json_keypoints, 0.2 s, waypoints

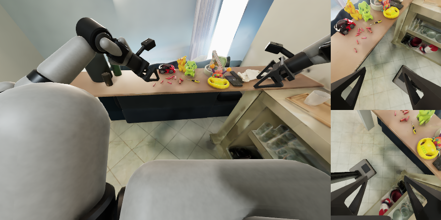R 458 -339 254, 34 43 -84, 79 -61 0, 89. L 525 123 248, 43 -55 -71, -79 -61 -1, 90. Base. Camera 64 61 491, 69 -1 -73, 0 -100 0
{"right": {"points": [417.8, -391.4, 354.4, 415.1, -306.3, 253.7, 501.4, -372.6, 254.3]}, "left": {"points": [472.8, 189.6, 333.1, 481.3, 89.8, 247.3, 568.4, 156.5, 248.3]}, "base": [0.0, 0.0, 0.000]}

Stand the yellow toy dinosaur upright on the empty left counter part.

{"right": {"points": [417.7, -391.5, 354.4, 415.1, -306.5, 253.8, 501.4, -372.9, 254.3]}, "left": {"points": [471.5, 189.7, 332.3, 481.8, 89.9, 246.7, 568.3, 157.0, 248.9]}, "base": [9.8, -2.2, 0.002]}
